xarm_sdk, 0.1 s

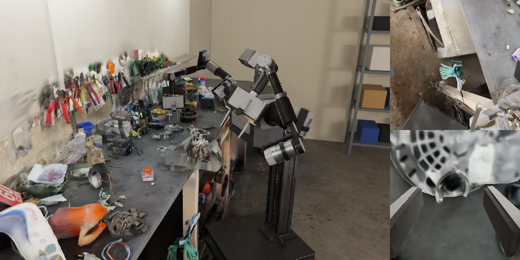R 323 -544 62, 1 9 -100, 99 -13 0, 42. L 358 425 325, 57 0 -82, 50 -79 35, 82. Camera 948 1616 805, -32 -88 -34, -94 34 0
right.set_servo_cartesian([322.7, -543.7, 61.6, -179.8, -5.1, 82.5])
right.set_gripper_position(439)
left.set_servo_cartesian([357.8, 425.3, 325.0, 156.8, -26.5, 43.5])
left.set_gripper_position(850)

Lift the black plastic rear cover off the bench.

right.set_servo_cartesian([322.7, -543.6, 56.6, -179.7, -4.9, 82.6])
right.set_gripper_position(432)
left.set_servo_cartesian([357.8, 425.1, 325.2, 156.7, -26.5, 43.5])
